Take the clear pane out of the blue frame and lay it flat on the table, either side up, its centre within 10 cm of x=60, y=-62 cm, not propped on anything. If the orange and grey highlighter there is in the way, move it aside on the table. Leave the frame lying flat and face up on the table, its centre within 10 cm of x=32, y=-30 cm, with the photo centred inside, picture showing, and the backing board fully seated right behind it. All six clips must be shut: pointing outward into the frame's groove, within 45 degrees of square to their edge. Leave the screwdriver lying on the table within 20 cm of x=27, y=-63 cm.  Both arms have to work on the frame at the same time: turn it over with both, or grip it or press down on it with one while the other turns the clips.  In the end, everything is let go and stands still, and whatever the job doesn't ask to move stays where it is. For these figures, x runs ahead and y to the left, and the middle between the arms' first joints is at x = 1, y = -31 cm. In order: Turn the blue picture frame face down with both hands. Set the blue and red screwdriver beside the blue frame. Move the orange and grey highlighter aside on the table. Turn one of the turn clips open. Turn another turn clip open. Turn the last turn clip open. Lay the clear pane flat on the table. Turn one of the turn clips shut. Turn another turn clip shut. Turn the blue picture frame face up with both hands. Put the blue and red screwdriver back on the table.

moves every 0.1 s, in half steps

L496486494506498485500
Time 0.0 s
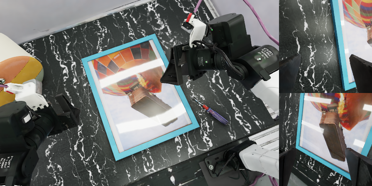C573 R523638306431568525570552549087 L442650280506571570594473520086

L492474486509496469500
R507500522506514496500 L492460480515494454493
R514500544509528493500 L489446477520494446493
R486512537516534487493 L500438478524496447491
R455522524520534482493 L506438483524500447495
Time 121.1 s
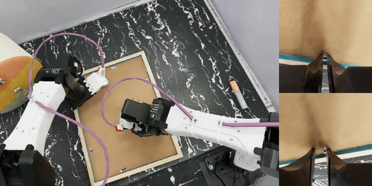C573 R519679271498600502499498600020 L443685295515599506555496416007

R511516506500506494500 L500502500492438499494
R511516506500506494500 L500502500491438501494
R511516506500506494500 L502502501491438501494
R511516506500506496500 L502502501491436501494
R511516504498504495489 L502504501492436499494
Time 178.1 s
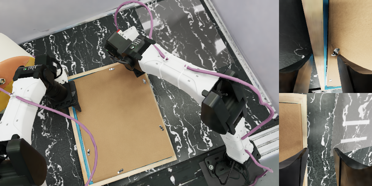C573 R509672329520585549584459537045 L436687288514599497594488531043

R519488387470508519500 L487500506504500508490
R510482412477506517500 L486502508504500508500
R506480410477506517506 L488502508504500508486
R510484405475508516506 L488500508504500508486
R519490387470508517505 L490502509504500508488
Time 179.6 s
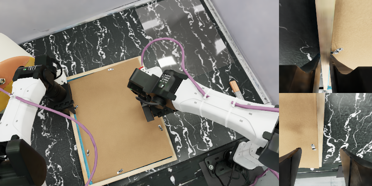C573 R520671281502599511593494536069 L434687287509599495595493531015

R501496428474502518500 L505500510
R503500439475502516500 L505500510
R504502450477502515500 L505500510
R509504454478502513500 L505500510
R508502462481502512500 L503500510
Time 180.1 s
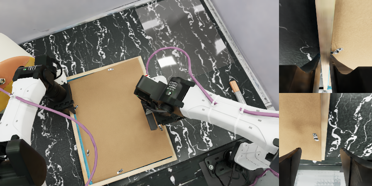C573 R521672274497600501593502536069 L434687287509600495595493531015

R507500470481502510500 L501500509
R508502479485504507500 L501500509
R512504485485506505500 L501500509
R516506487486506503500 L503500510
R514504486487504501500 L503500510
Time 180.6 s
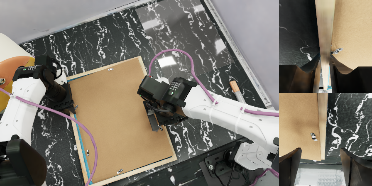C573 R523674273496600498594504534069 L434687287509599495595493531015

R510500485488504504500 L501500509
R506498485488502504500 L501500509
R506498485488502504500 L501500509
R506496485490502503500 L503500510
R506496485490500503500 L501500509
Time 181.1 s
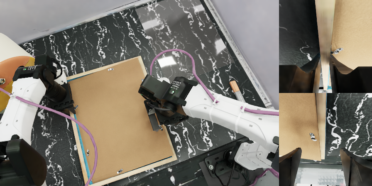C573 R523674273496600496594505533069 L434687287509599495595493531015

R506498485490500503500 L501500509
R504496489493500502500 L501500509
R503496493 L503500510
R501494496 L504500508
R503496499 L502500507
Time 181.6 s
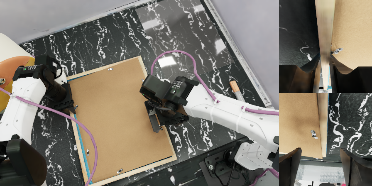C573 R523674271494600493594508532069 L434687287509599495595493531015

R503498499 L502500507
L502500507
L502500507
L502500507
L502500507
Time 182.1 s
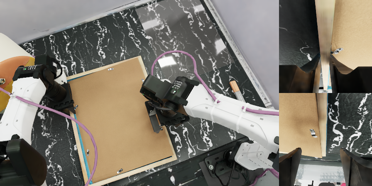C573 R523674271495600492595508532069 L434687287509599495595493531015

L502500507
L502500507
L502500507
L501498498503500499514
L501496492501500498508
L502490490499500497506
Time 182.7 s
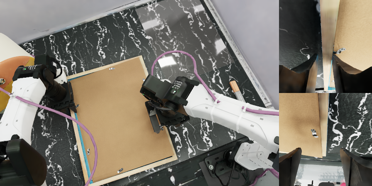C573 R523674271495600492594507532069 L434687288509600496595492531024

L502484484
L501476485
L500470487498500499500
L499464487
L500462483
L496456475492498504500
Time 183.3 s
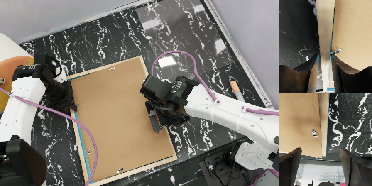C573 R523674271495600492594507532069 L434686289510599498595491531023

L495450462486498503500
L493442472488498508531
L492440476488500510531
L491450479487500512540
L488464476487498512533
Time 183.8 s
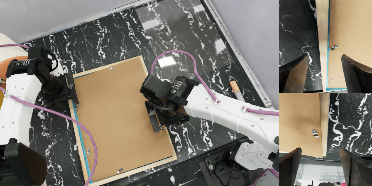C573 R523674271494600492594508532069 L433680294508600504595491530058

L490478469483498511527
L492484465481498510511
L496488460482498508500
L499490457480500508500
L502494449478500507500
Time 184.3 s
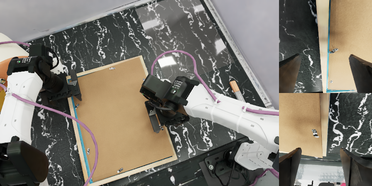C573 R523674271494600492594508532069 L433680296506600505595493530085

L502494449478500507500
L500492449478500507500
L497492450478498507500
L496492449479498505500
L496492449479498505500
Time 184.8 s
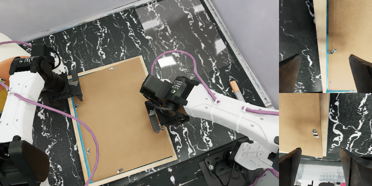C573 R523674271495600492594508532069 L433681296505600504595494530085

L497490450479498505500
L497490450479498505500
L500490455482498502500
L502490467487500501500
L502488477492500499500
